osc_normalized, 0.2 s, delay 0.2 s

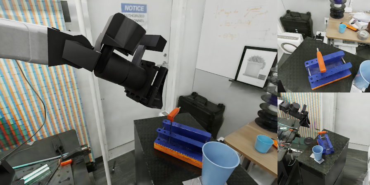R 410 -12 255, 83 16 -53, 19 -98 1, 46. Camera 205 -315 458, 42 80 -42, 88 -47 -2

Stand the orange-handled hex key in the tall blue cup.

[0.061, -0.002, -0.028, 0.012, -0.039, 0.057, -0.24]
